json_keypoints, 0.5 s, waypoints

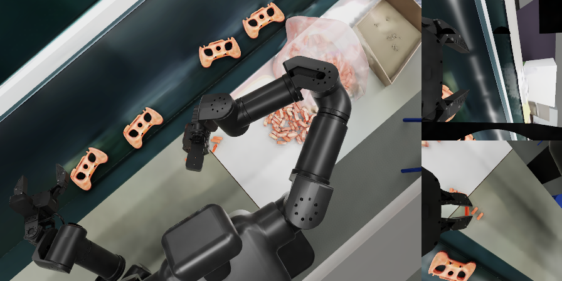R 259 -90 44, -22 21 -95, 68 74 0, 30. L 480 359 111, 78 -17 -60, -23 -97 -3, 108. Camera 211 -120 1350, 4 -2 -100, -54 -84 0
{"right": {"points": [285.4, -114.5, 158.3, 241.7, -108.1, 44.0, 275.8, -71.2, 44.0]}, "left": {"points": [385.6, 379.5, 182.7, 464.9, 297.0, 109.2, 494.6, 421.2, 112.9]}}

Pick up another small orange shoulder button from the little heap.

{"right": {"points": [290.1, -118.9, 142.4, 233.3, -72.4, 44.9, 270.5, -48.0, 45.0]}}
